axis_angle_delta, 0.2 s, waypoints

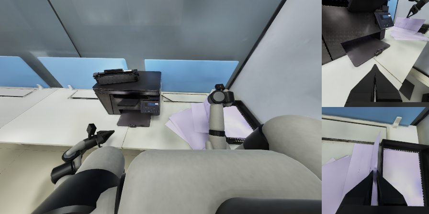R 512 -311 136, 60 -11 -80, -2 -99 12, 8. L 336 352 67, 70 -67 -26, -69 -72 1, 0. Base. Camera 61 60 564, 70 0 -71, 0 -100 0

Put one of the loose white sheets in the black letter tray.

right position: -1.8 -1.5 1.1; rotation: -0.98 -0.18 0.12 2.1; gripper: 0.0
left position: 0.0 0.0 0.0; rotation: -0.77 0.07 0.63 0.1
base: 0.0 0.0 0.0
